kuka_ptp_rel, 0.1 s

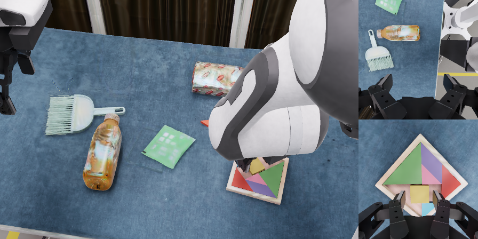R joints 6 14 4 -151 -4 165 113, 418 -169 27, 0 0 -100, -58 81 0, 47. L joints 1 -40 0 -154 -1 112 44, 321 254 296, -4 -2 -100, -100 -5 4, 85. Camera -90 -79 820, 60 10 -80, 16 -99 0

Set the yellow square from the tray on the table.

R: GRIP(46.7)
